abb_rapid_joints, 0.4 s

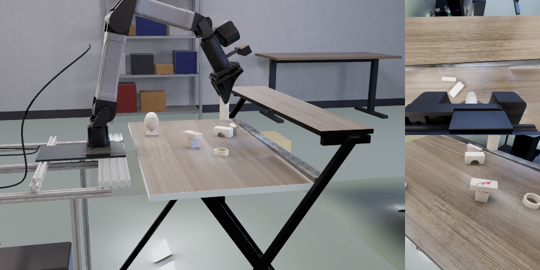R joints 8 102 86 -45 4 8, 401 48 138, 49 -1 -87, -2 -100 0, 27. Camera 21 -1400 382, 20 95 -24, 98 -21 0
MoveAbsJ [7.6,101.5,85.5,-45.3,3.9,7.9], vmax, fine, tool0;
g_MoveTo 27.1;

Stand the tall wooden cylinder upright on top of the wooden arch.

MoveAbsJ [14.2,106.2,90.2,-46.0,5.7,11.1], vmax, fine, tool0;
g_MoveTo 21.9;
